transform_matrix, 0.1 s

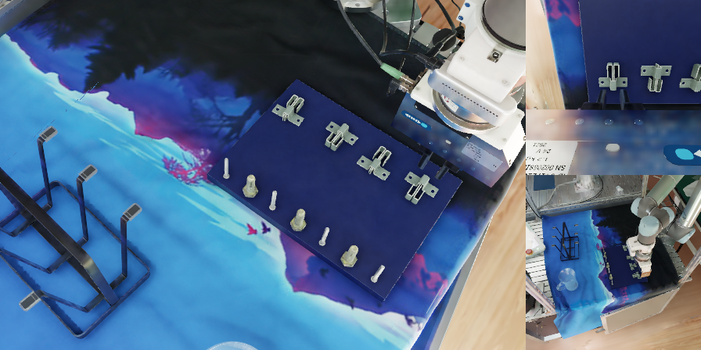R 233 325 70, -1 0 -100, 10 -99 0, 19. Camera 704 390 725, -39 -30 -87, -68 73 5
matrix: 0.995 0.102 -0.006 0.233 0.102 -0.995 -0.004 0.325 -0.006 0.004 -1.000 0.070; gripper: 0.019

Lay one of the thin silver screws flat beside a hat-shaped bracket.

matrix: 1.000 0.011 -0.003 0.243 0.011 -0.999 0.035 0.327 -0.002 -0.035 -0.999 0.091; gripper: 0.020
